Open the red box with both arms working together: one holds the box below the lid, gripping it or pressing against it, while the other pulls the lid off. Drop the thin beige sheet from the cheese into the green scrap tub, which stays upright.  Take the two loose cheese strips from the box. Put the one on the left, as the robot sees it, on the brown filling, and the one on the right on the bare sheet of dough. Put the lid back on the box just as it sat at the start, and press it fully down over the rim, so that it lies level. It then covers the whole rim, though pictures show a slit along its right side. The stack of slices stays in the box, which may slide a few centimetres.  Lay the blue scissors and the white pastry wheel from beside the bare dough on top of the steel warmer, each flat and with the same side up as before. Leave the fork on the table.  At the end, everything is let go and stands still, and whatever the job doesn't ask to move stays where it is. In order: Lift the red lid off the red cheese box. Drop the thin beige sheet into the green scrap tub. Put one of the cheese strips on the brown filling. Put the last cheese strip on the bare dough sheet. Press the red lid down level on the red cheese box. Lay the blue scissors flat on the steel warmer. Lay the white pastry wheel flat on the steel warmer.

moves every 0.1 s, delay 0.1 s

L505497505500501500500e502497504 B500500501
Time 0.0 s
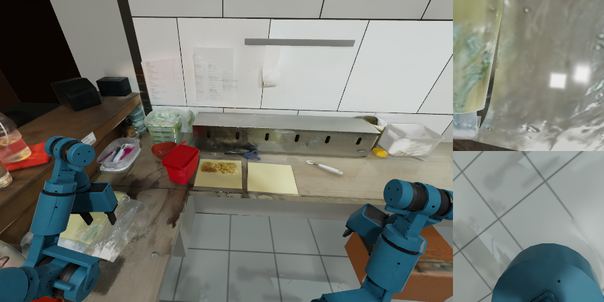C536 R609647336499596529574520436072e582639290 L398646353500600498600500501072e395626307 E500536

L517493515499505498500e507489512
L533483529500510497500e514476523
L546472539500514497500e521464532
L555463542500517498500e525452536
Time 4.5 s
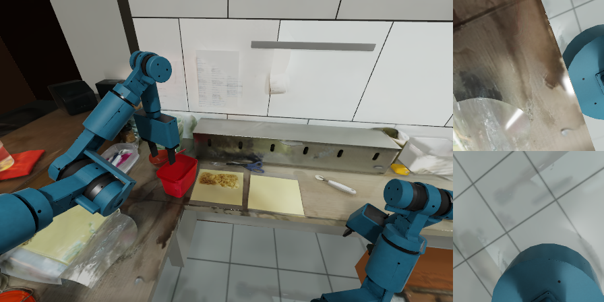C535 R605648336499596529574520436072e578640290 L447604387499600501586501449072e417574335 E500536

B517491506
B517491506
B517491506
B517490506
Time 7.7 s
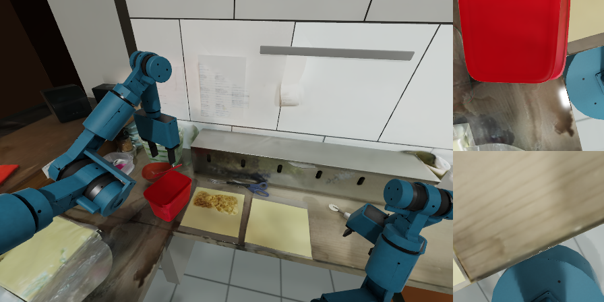C536 R606647337499596529574520436072e579639290 L448603386499600501587501450072e418573334 E500536

B517490506
B517490506
B517491506
B517491506
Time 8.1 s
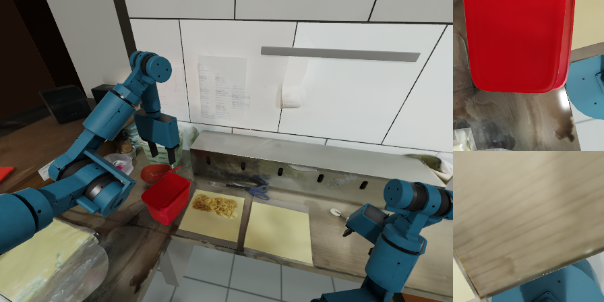C536 R606650335499596529574520436072e579642289 L448606384499600501586501450072e418576333 E500536

B517491506
B517490506
B517490506
B518490506
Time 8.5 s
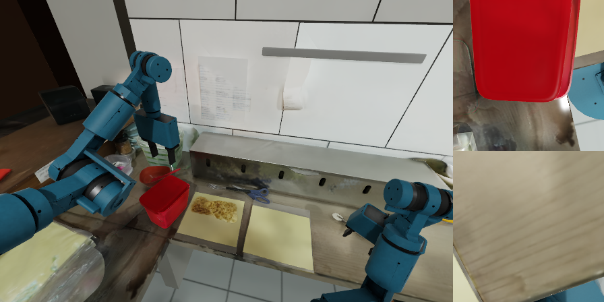C535 R604647336499596529574520436072e577639290 L446603386499600501586501449072e417573334 E500536

B518491505
B518491506
B517491506
B517490506
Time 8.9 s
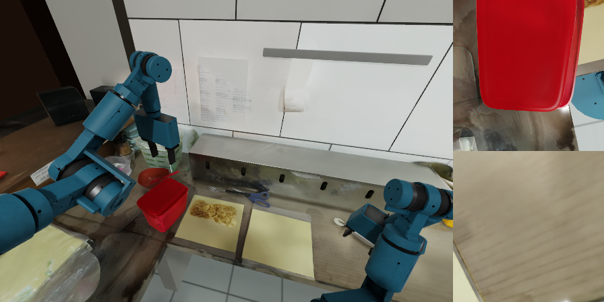C536 R604647335499596529575520436072e578639288 L446603383499600501587501450072e417573331 E500536

B517490506
B517490506
B517490506
B517491506
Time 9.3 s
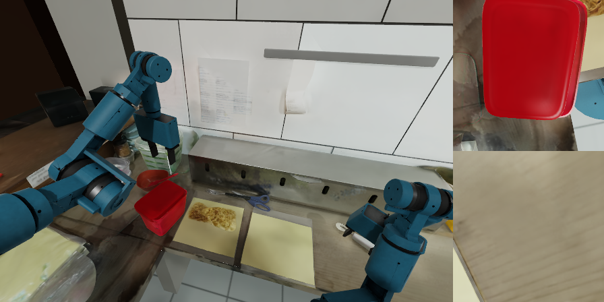C536 R606647335499596529575520436072e580639289 L448603384499600501587501450072e419573332 E500536

B517491506
B517491506
B518490506
B513492504
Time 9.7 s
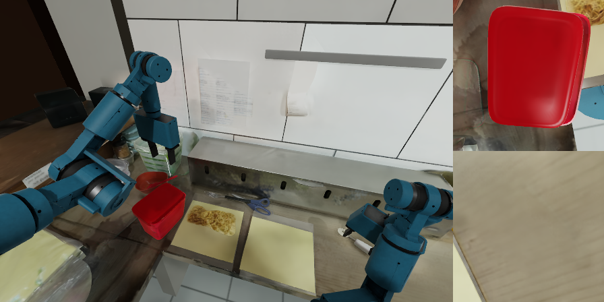C535 R607650335499596529575520436072e580642288 L449606383499600501587501450072e419575331 E500536

B509495502
B505497501
hold
hold
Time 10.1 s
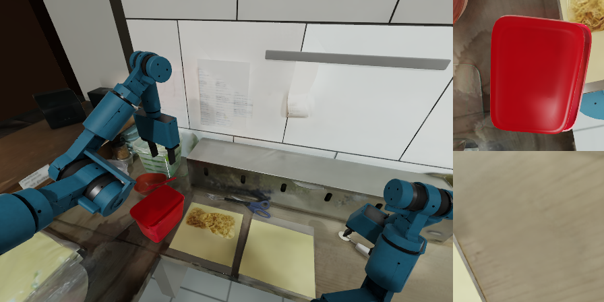C535 R601646333499596529574520435072e575638287 L444602384499600501586501449072e414571333 E500536

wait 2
R500500501e500500500
R499500503501501500500e500500499
R497500506e499501498
R496501509502502501500e499501498
R495500513503503502500e499501497
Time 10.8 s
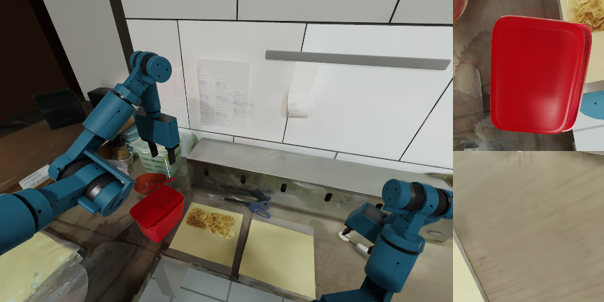C535 R601646335500595530572521434072e574638286 L444602384500600501586501449072e414571333 E500536

R492501515503504502500e499502497
R490501517504504502500e499502495
R487501519504504503500e498502495
R484501521505505504500e498502495
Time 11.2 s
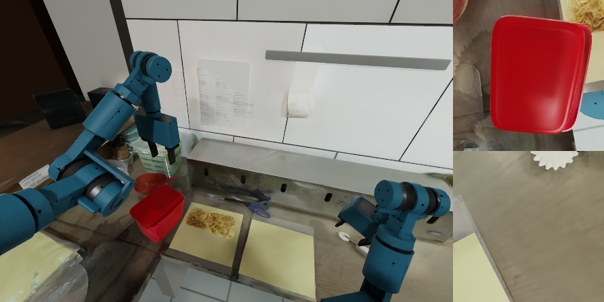C535 R598646342499593536567528431072e574639285 L444602384500600501586501449072e414571333 E500536

R482501523505505505500e498503494
R478501523505505506500e498502495
R474501524505506508500e497503493
R470502524505507509500e497503493
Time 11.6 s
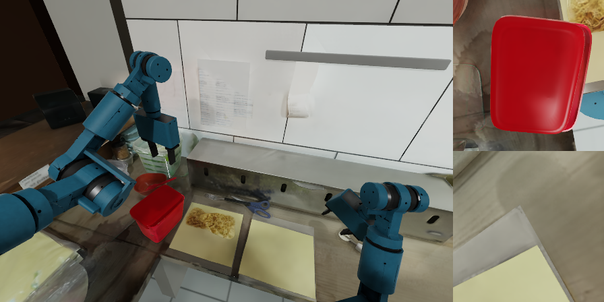C535 R589646353494589544558539428072e573640283 L444602384500600501586501449072e414571333 E500536

R466502524505507511500e497503492
R462502523504506513500e497503493
R459502521503506514500e497503492
R455502519502507515500e497503491
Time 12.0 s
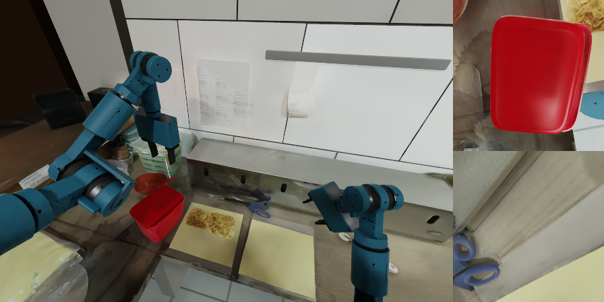C535 R573646364483584552541554427072e572641280 L444602384500600501586501449072e414571333 E500536

R452503517501507517500e497504491
R449502514500507519500e497504490
R447502511499508520500e496504490
R445502508497507521500e496503490
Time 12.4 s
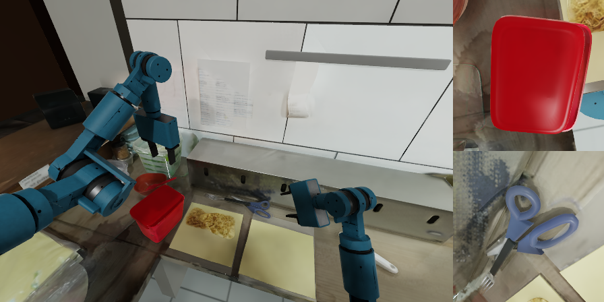C535 R552647372467575557514564424072e571643276 L444602384500600501586501449072e414571333 E500536

R443502504495507523500e496503491
R443500502493507524500e496503490
R444500498491507524500e496502491
R444499496490507525500e496503490
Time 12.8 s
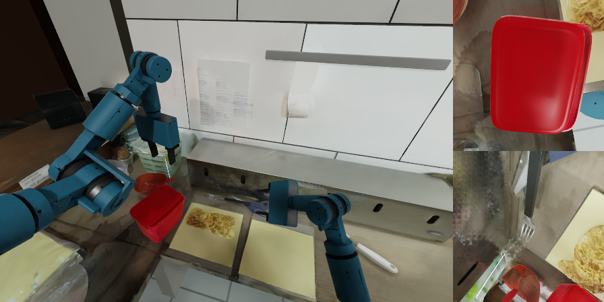C535 R526647375448564557482557420072e569644272 L444602384500600501586501449072e414571333 E500536

R445499493488507525500e496503490
R448498491486507525500e496502491
R450497489484507525500e496502491
R452497488483506525500e496502491
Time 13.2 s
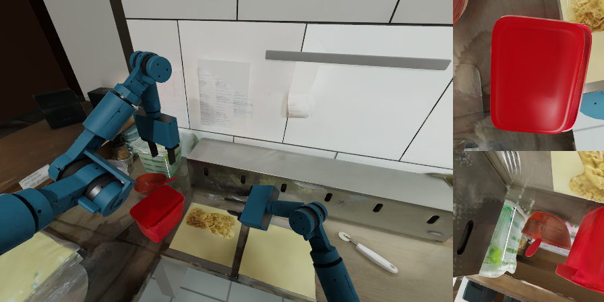C535 R502645372431549553454527415072e567645268 L444602384500600501586501449072e414571333 E500536

R455496487482506525500e496502490
R459496486480506524500e496502490
R462496487480505523500e496501491
R465497487480505522500e497501491
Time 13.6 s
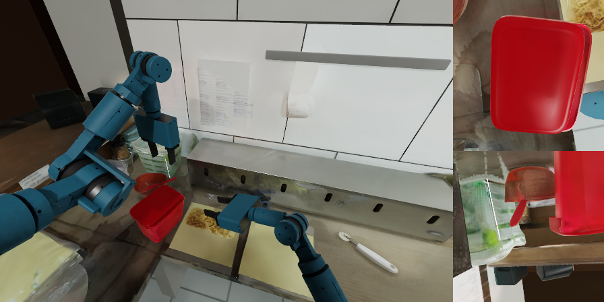C535 R483643367419534549444482419072e565646264 L444602384500600501586501449072e414571333 E500536

R468496488480506522500e497502490
R471497488479505521500e497501491
R475499488479504520500e496501492
R478499490479504519500e496501492
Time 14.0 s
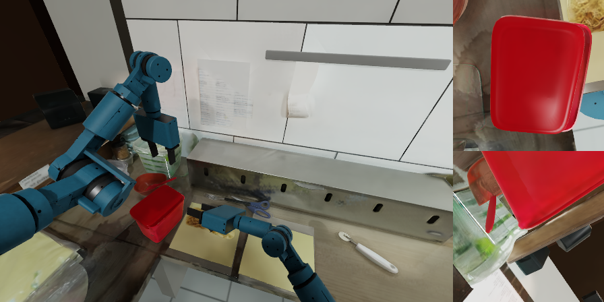C535 R469641362414520547451440436072e564646260 L444602384500600501586501449072e414571333 E500536

R480500491480504518500e497500493
R483500492481504517500e497501493
R486502493482503515500e497500494
R487501494483503514500e497500494
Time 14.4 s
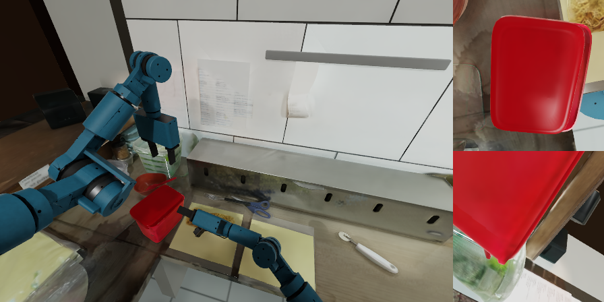C535 R461640359413509548470413462072e562647257 L444602384500600501586501449072e414571333 E500536

R489502495484503513500e497500495
R491503496486502512500e498500495
R493503497487502510500e498500496
R494502497489502509500e499500496
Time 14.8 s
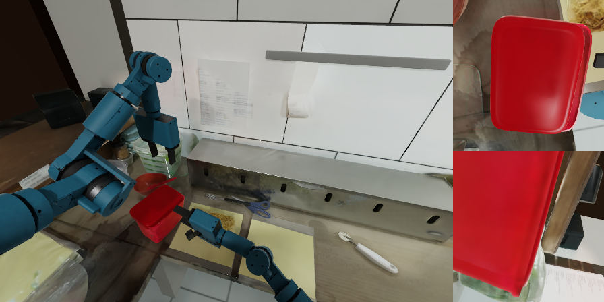C535 R456641357414503550488402485072e561647254 L444602384500600501586501449072e414571333 E500536

R495502497492502507500e499500496
R497503498493502505500e499500497
R498502499495501504500e499500498
R499501499497500502500e499500499
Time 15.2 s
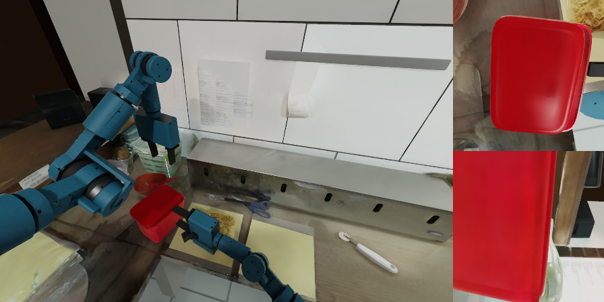C535 R454641356415500553498400497072e561647253 L444602384500600501586501449072e414571333 E500536

Re500500500
hold
hold
hold
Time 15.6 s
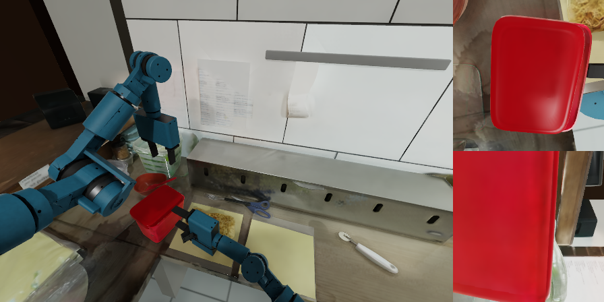C535 R454642356415500553499400499072e561647253 L444602384500600501586501449072e414571333 E500536

hold
L504500495e500503500
L512500484500502500500e501509499
L512501482500503500500e501511498
L505501492e500506499
hold
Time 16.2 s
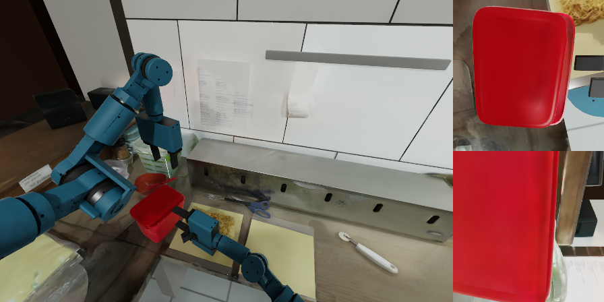C535 R454642356415500553499400500072e561647253 L447602379500600501585501447072e414574332 E500536

hold
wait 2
L499502500500498500500e499502500
L493508503498491498500e496505500
L486515506496483496500e491508499
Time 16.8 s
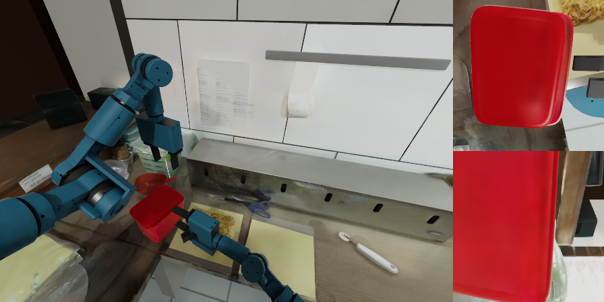C535 R454642356415500553499400500072e561647253 L447603379500600500587500450072e414575332 E500536

L480522508494476495500e487511499
L474528509491470495500e485513498
L470533508489466494500e483515498
L468537507489463494500e480517496
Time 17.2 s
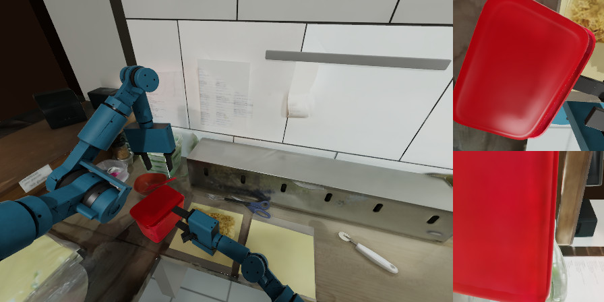C535 R454642356415500553499400500072e561647253 L438613382510599491599489489072e408580332 E500536

L466540504487462496500e480518495
L465541501486463496500e481517495
L467539499486464497500e481517494
L470537496486466498500e482515494
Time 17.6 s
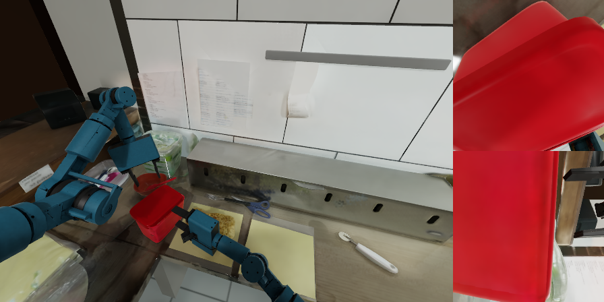C535 R454642356415500553499400500072e561647253 L424630384524595482587487548072e400587330 E500536

L474534494487471498500e484514494
L479528494489476498500e487511495
L484520495492482499500e491508496
L491512497495491500500e495505498
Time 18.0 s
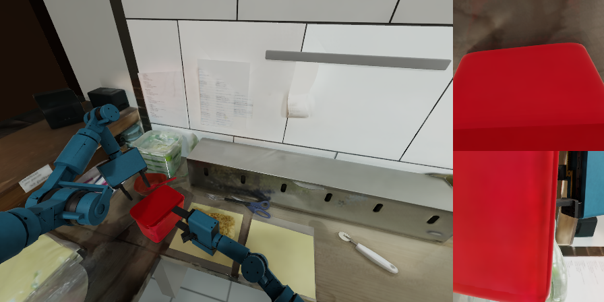C535 R454642356415500553499400500072e561647253 L413643382535591478559497581072e394592328 E500536

L497505499498497500500e498501499
hold
hold
hold
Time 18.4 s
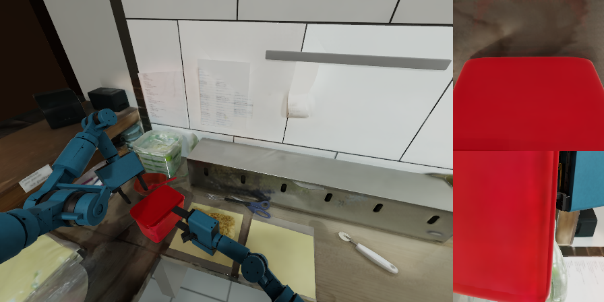C535 R454642356415500553499400500072e561647253 L412646382537590476554500584072e393594327 E500536

hold
R497499502500500500493 L503504498500500500493
R494498504500501500493 L506507496500500500493
R494498504500501500485 L507509496500500500485
R494498502500500500485 L507509496500500500485
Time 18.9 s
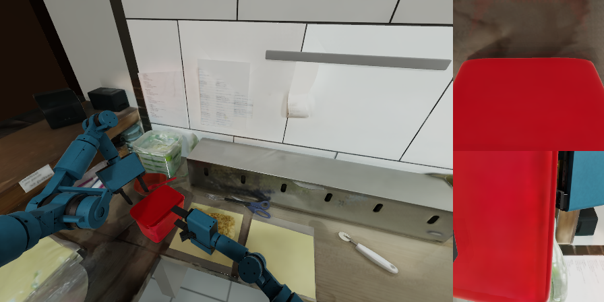C535 R453641357415500553499400500062e561646254 L413648381537590477554500584063e394596326 E500536

R495498502500500500485e507499512 L507509495500500500485
R497498502501500500485e509500512 L507510495500500500486
R498501501501499499485 L507509496500500500492
R499501501500500500488 L507508496
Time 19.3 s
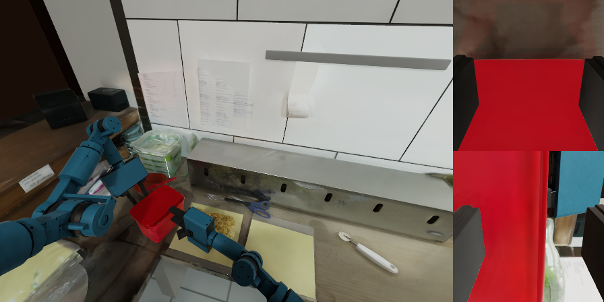C535 R450640357415500553500400500039e562646258 L416652379537590477554500584043e396600324 E500536

R500500500500500500485 L508507495
R500500500500500500485 L508507495
R500499501500500500485e507500506 L508506495
R500500500500500500487e508500507 L508504494
